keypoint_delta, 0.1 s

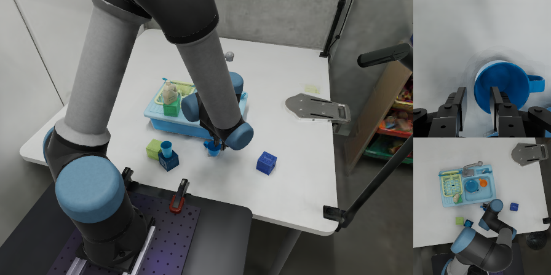R 49 727 690, -8 99 7, -78 -10 62, 22. Camera 792, 0 71 71, 100 0 0

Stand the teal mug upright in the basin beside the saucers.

R499515499496500503503501497
